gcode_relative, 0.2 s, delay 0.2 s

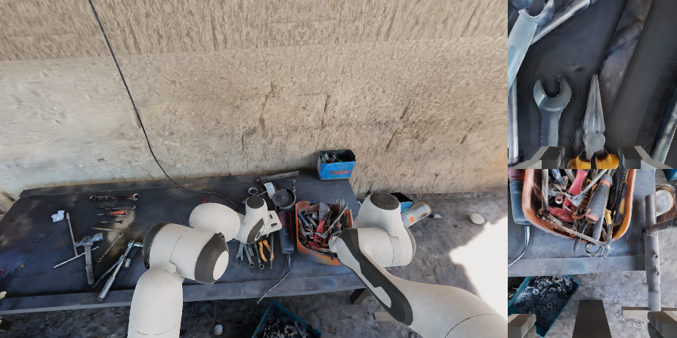R 322 -300 307, -2 -1 -100, 1 -100 1, 78. L 536 14 38, 1 -6 -100, 27 -96 6, 37. Camera -45 29 1133, 68 0 -73, -4 -100 -3

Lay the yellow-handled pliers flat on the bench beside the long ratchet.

T2 G91 G1 X0.0 Y0.1 Z-3.0 A0.0 B0.0 C0.0 S38.9
